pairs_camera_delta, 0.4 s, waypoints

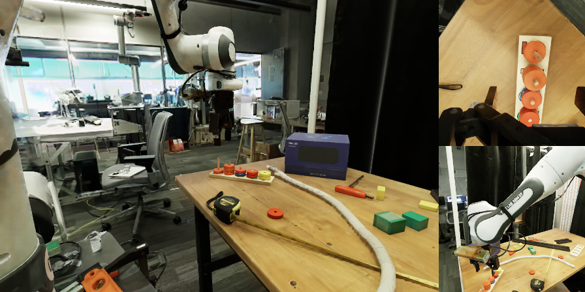R 11 -8 766, 1 98 21, 40 -19 90, 81. Camera 276, -2 -98 -21

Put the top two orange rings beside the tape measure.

position x=+5 y=-2 z=+5 rotation rx=+0.3 ry=+0.8 rz=-0.8
